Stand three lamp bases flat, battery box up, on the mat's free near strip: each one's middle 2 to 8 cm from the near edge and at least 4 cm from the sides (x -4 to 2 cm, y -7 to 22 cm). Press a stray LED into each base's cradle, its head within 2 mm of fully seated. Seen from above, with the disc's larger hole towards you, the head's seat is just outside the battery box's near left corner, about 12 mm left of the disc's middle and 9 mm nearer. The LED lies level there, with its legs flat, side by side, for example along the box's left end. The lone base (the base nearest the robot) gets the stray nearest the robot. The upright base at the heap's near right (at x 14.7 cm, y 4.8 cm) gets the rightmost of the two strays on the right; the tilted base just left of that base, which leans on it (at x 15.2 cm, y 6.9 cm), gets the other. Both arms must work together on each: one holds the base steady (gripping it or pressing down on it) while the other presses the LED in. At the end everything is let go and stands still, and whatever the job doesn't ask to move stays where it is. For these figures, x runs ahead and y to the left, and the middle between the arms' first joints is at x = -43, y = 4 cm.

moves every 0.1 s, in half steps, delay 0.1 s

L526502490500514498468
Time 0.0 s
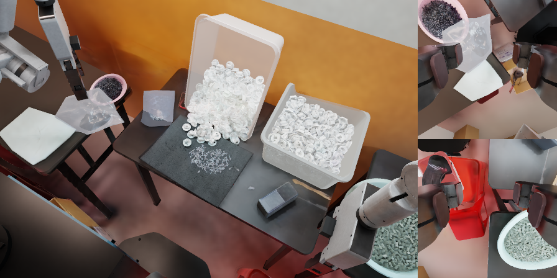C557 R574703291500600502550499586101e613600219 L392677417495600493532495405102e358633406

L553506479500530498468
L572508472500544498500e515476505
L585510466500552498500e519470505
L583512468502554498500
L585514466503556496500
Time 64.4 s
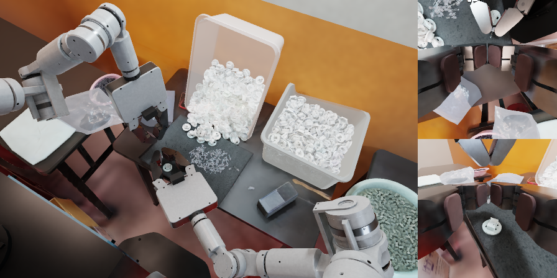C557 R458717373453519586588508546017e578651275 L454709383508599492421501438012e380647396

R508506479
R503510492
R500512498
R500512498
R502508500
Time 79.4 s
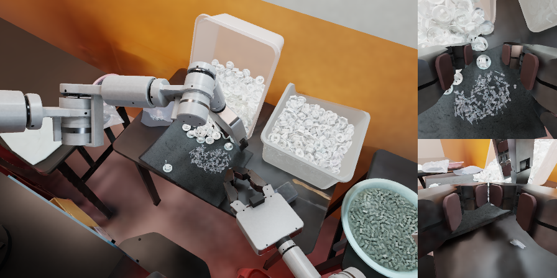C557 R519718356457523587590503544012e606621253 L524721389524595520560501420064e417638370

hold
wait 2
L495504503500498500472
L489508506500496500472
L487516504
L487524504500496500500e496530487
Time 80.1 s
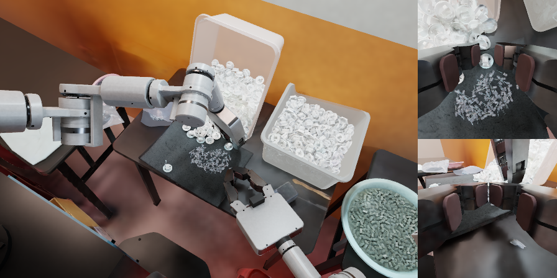C557 R519718356457523587590503544012e606621253 L522722390524595520562501421036e416640371

L493518503e501528482
L496514497500496502500
L501510496
L500508500
hold
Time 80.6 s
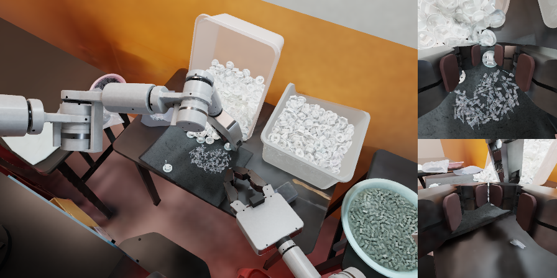C557 R519718356457523587590503544012e606621253 L520726391523595522564502423036e416643369

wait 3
L503500496498500500496
L503502494
L501502496500500500494
L500502500500500500495
hold
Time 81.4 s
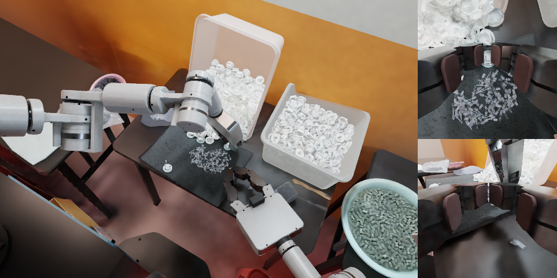C557 R519718356457523587590503544012e606621253 L521727390523595521564502423025e416643369

L500502500
L500502500502502500495
L500502500500500500495
hold
hold
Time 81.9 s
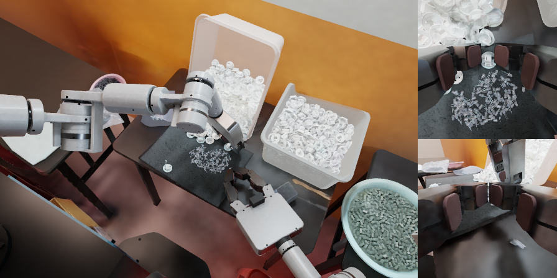C557 R519718356457523587590503544012e606621253 L521727390523595521564502423018e416643369

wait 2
L500498500
L500494500
L500486500
L500478498
L500472500
L502468502
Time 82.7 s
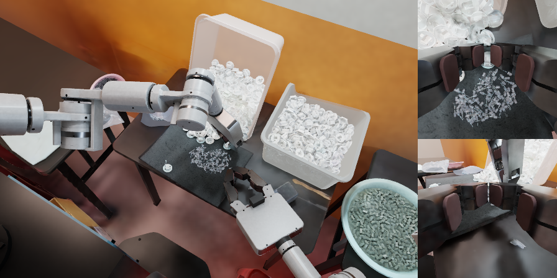C557 R519718356457523587590503544012e606621253 L520724390522595521564502423019e416641370

L502480502
L500494502
hold
hold
hold
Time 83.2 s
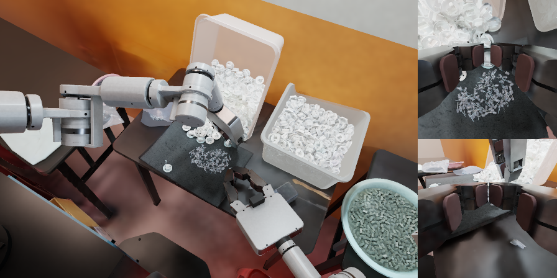C557 R519718356457523587590503544012e606621253 L521721390523595521564502423019e415640372

L494496491500518500500
L485492483500538500500
L473490479500550500500
L466490474500556502500e456528531
L460492473500556502500e459528525
L459494468500556500500
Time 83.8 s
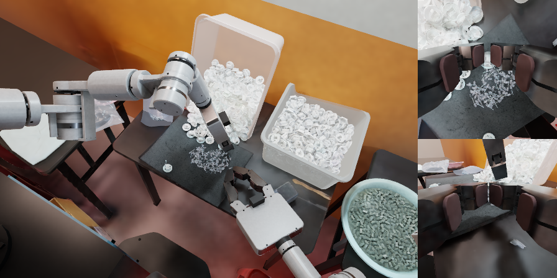C557 R519718356457523587590503544012e606621253 L514718382529595508520502402019e407644379

L457496470500556500500
L457496470500554502500
L455498470500552502500e478512512
L455498470500554502500e481514507
L455502466500554502500
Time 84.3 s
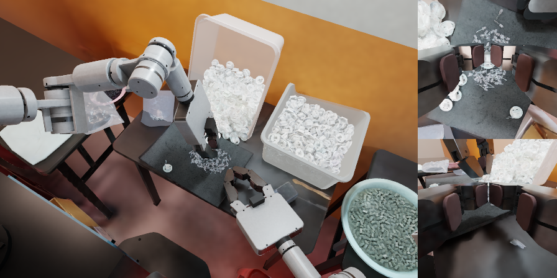C557 R519718356457523587590503544012e606621253 L502717373527596492465502406019e399646385

L457502470500554500500
L457504470500554500500
L456506472502554502500e498502500
L458508472502556502500e505504495
L463508469500556500500
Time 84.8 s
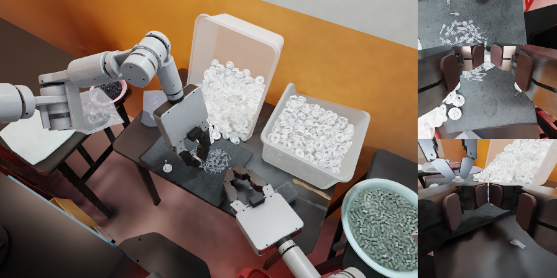C557 R519718356457523587590503544012e606621253 L490719365519596481422503438019e396646387

L464512473502558500500
L467514478502560500500
L473516483502554502500
L480516486502546502500e526500480
L486520489500524500500e512522480
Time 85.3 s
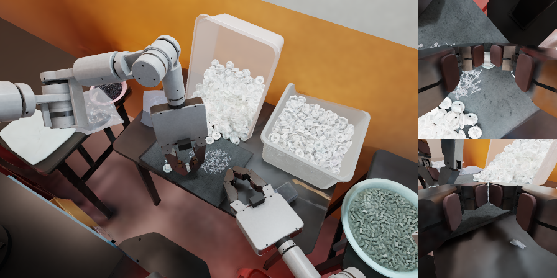C557 R519718356457523587590503544012e606621253 L481723359505597476401502488019e399644386

L490526488
L493520495
L498510498
L500506500
Le504514489
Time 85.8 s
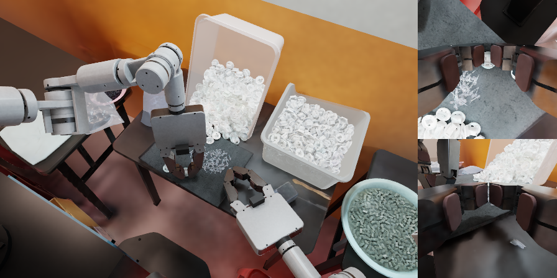C557 R519718356457523587590503544012e606621253 L481726357505597475401502489019e399648383

L500500500500500500515e506514487
L501500496500500500515
L500498498
hold
L500484500
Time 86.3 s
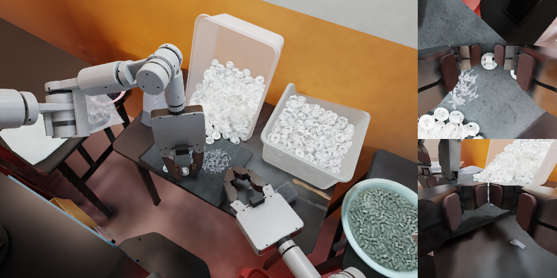C557 R519718356457523587590503544012e606621253 L480727358505597475401502489032e400649382

L500472500
L502482500
L502496500
hold
hold
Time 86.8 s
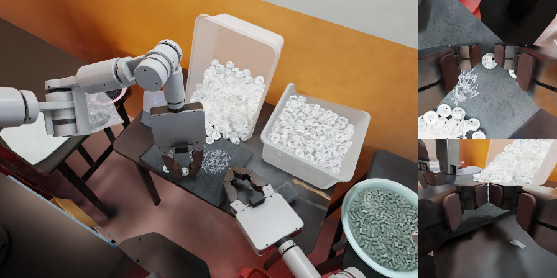C557 R519718356457523587590503544012e606621253 L480724358505597475401502489033e400647383

L497482506506488501481
L494466509511476504481
L486460524515470505500
L478460541518464503500
L475470550512462502500
L472480554506460501500
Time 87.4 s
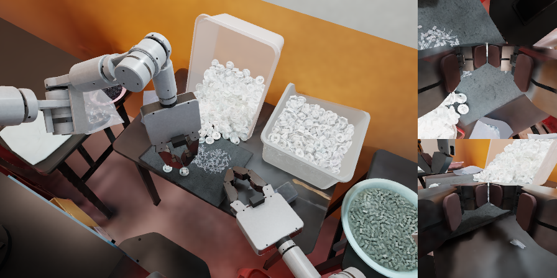C557 R519718356457523587590503544012e606621253 L476714365507599489409502459011e399647384

L475494548502460500500
L479506539500462500500
L483518525500480500500
L492522513
L495518507
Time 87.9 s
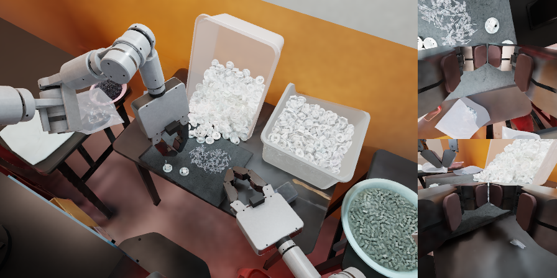C557 R519718356457523587590503544012e606621253 L471716375509599492422502438012e394650386

L498514502
L500508500
hold
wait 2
R507490507497488495500
R511480516494476491500
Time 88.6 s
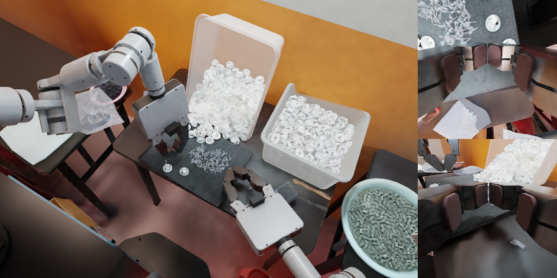C557 R519718355453525585588504547012e604616255 L471717375509599492422502437012e392651386

R530480538495470485500
R536488549493464482500
R528502537496478487500
R513514521501492494500
R503520505
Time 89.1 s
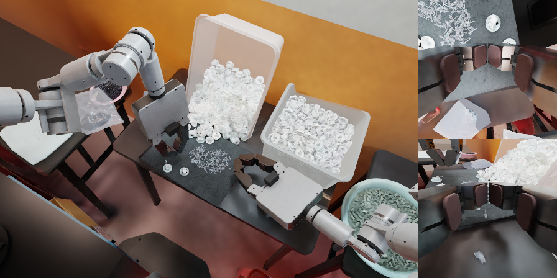C557 R526717364439534572576498565012e599599266 L471717375509599492422502437012e392651386

R502518500
R500512498
R500508500
R500504500
hold
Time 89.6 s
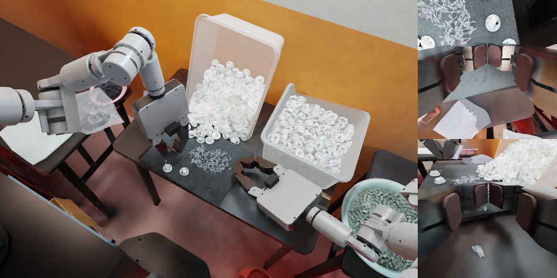C557 R526720364439534572576499565012e598603268 L471717375509599492422502437012e392651386

hold
hold
R496506501504500503521
R491510503507500507521
R491518503505500507506
R494524501
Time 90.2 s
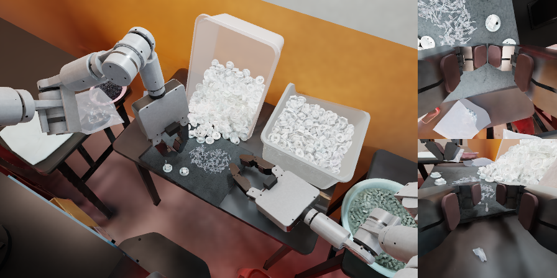C557 R525722365438529573576499565034e598608268 L471717375509599492422502437012e392651386

R496520499
R498518500
R500514500
R500510500
R500508500
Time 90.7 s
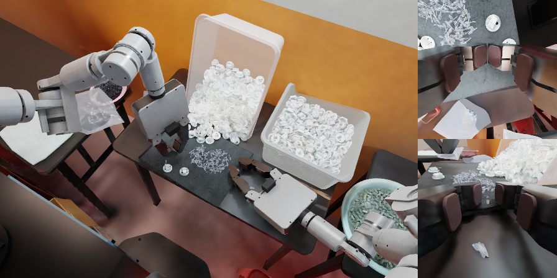C557 R524725365438529573576499565032e598613268 L471717375509599492422502437012e392651386

R500506500
R500504500
R500506500
R500504500
R500502500
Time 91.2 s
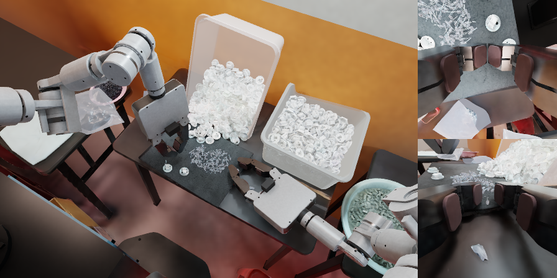C557 R524726366438528573576499565032e598615268 L471717375509599492422502437012e392651386

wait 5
R503502496
R505502493
R503500492
R505502493
R505504495
R502504498
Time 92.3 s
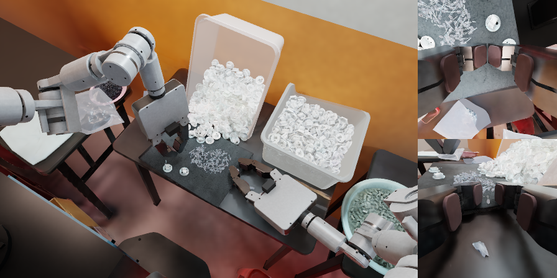C557 R524726364438528573576499565032e598615268 L471717375509599492422502437012e392651386

hold
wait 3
R500502498498500500492
R500502500498500500492
R500500500
R502500498
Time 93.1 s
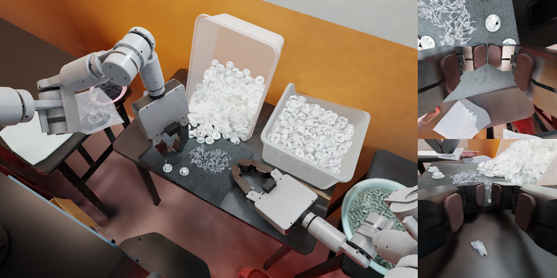C557 R525726365438528573576499565022e598614268 L471717375509599492422502437012e392651386

R502502498500500500496
R500502498500500500495
hold
hold
hold
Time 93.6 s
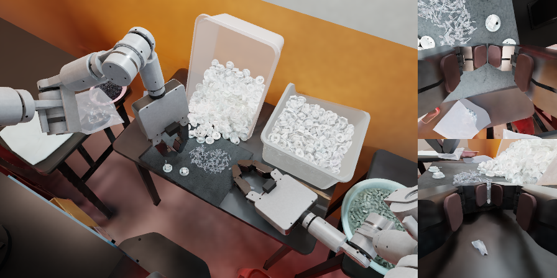C557 R525726364438528573576499565017e598614268 L471717375509599492422502437012e392651386

R500500500
R500500500
R502498500
hold
R500498500
R500496500
R500496500
R500494500
R500494500
R500490500
R500484500
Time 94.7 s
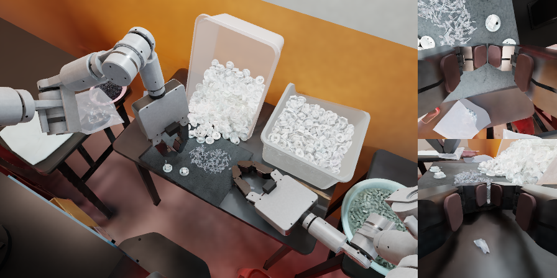C557 R525725364438529573576499565017e598613268 L471717375509599492422502437012e392651386

R500480502
R500478502
R500486502
R500496502
hold
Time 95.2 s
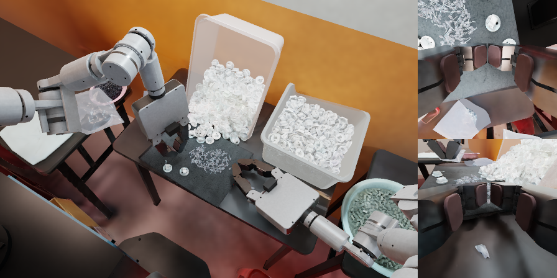C557 R524722364438529573576499565017e598610268 L471717375509599492422502437012e392651386

hold
R486488501502500502500
R469476501503500505500
R449480501
R434484505501502504500
R426484503
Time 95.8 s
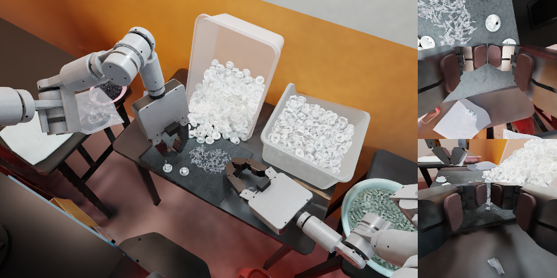C557 R515718364438526574576500565017e598610268 L471717375509599492422502437012e392651386

R424490503501500504500
R424492503
R424494503503500505500
R424496503
R424500503
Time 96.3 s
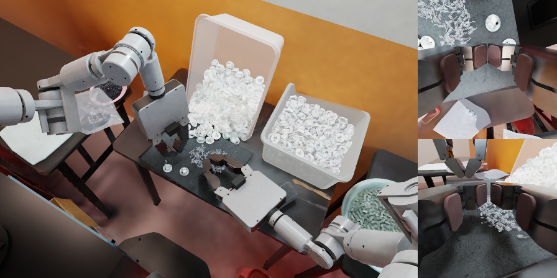C557 R495716365437523574577501564017e595616272 L471717375509599492422502437012e392651386

R424500503501500504500
R425500501503500507500
R433506500
R443508502501500504500
R459510501
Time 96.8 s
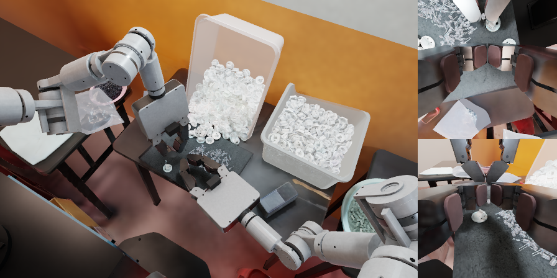C557 R477717366436519575577503564017e590625275 L471717375509599492422502437012e392651386

R474514499
R488512500
R496512501
R500510502
R500508500
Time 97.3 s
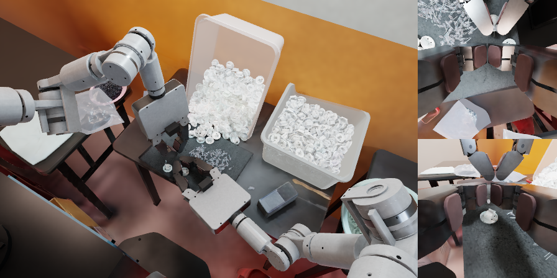C557 R474721366437519575577503564017e588631276 L471717375509599492422502437012e392651386

hold
hold
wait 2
R502502500
R504504501
R502506500
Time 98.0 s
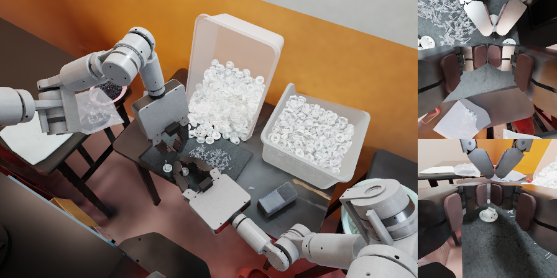C557 R474721367437519575577503564017e587632276 L471717375509599492422502437012e392651386

R500506500
R500504500
R500504500
R502502500500500500509
R502500500500500500509
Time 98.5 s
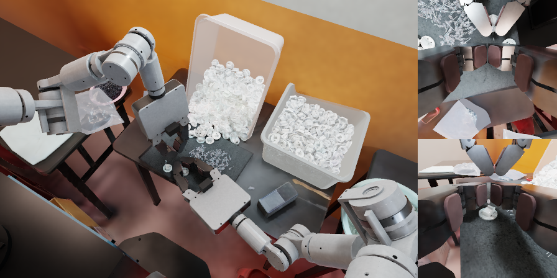C557 R474723366437519575577503564024e587632276 L471717375509599492422502437012e392651386

hold
hold
R500494500
R500486500
R500484498
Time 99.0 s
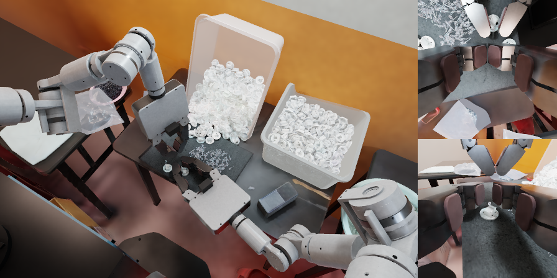C557 R473721366436519575576503564025e588632276 L471717375509599492422502437012e392651386

R505482497
R516490493500500500488
R526498488500500500487
R527506486
R522510488
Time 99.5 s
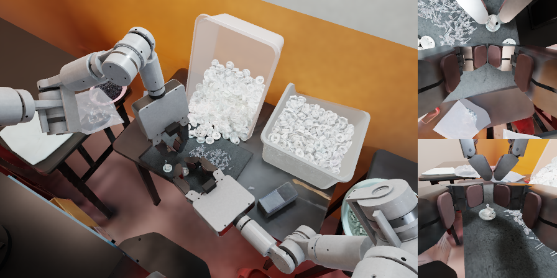C557 R478720364436519575576503564012e590629275 L471717375509599492422502437012e392651386

R513516494
R504518499
R500514500
R500510500
R500508500
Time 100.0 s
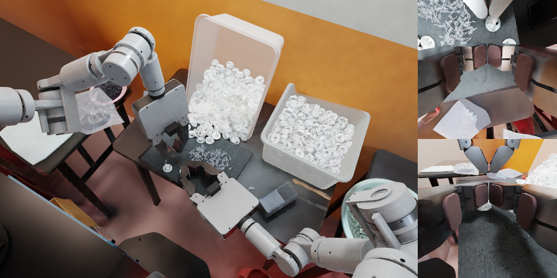C557 R480723363437519575577503564012e590631274 L471717375509599492422502437012e392651386

R498506498
R498506500
R500506500
hold
hold
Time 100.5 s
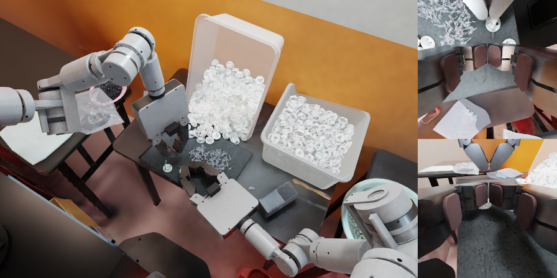C557 R480723363437518575577503564012e589632274 L471717375509599492422502437012e393651386

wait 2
L506504491
L511508484500498500500
L512514480
L516518477
L514524478500498500500
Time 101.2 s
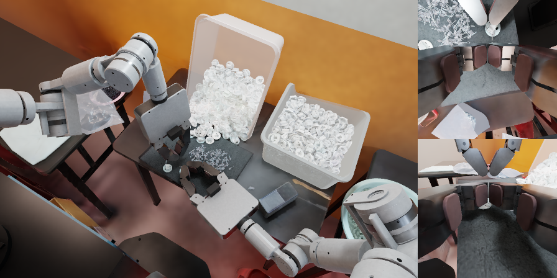C557 R480723363437518575577503564012e589632274 L473720372509599492422502437012e394653385

L511530482500496500500
L506524489
L501514496
L500512498e502516486
L500512498e503518484
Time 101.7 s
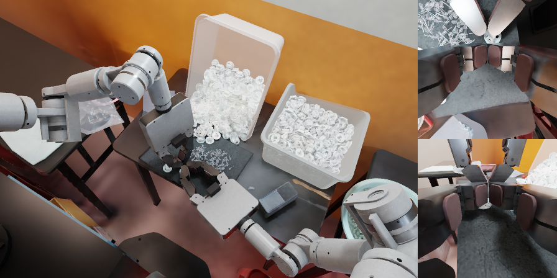C557 R480723363437518575577503564012e589632274 L475726369509599493424503436012e394656382

L501512496
L498510500
L498508502
L498508502
L498508500
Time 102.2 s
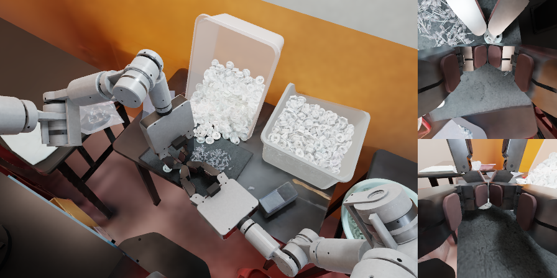C557 R480723363437518575577503564012e589632274 L475727369510599492423503436012e394658380

L498508502
L498506502
L498506502e502512490
L497506504e502512488
L496504501
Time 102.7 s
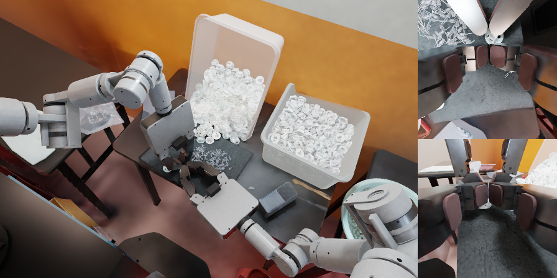C557 R480723363437518575577503564012e589632274 L476728369511599492424503435011e394660380

L496502501
hold
L498488502
L495476503
L492466511
